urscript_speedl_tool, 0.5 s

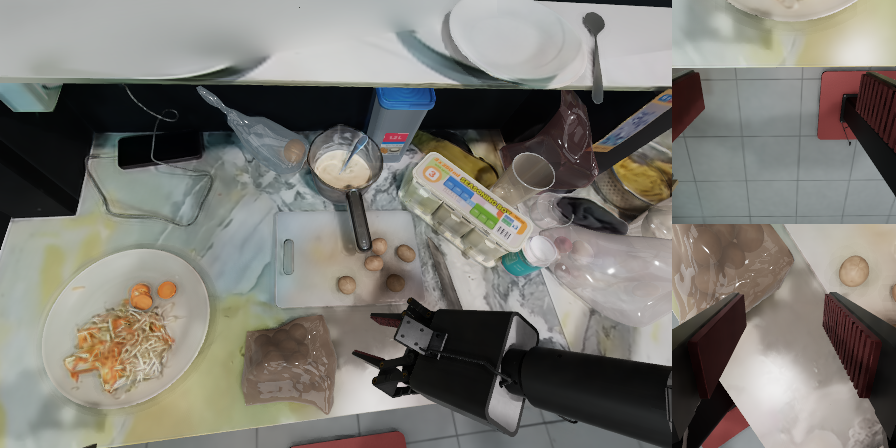R 104 483 43, -38 91 20, 48 0 88, 50. L -278 475 -92, -1 100 -1, 100 1 8, 86. Camera 618, 10 91 41, 99 -11 0

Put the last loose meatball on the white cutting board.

halt
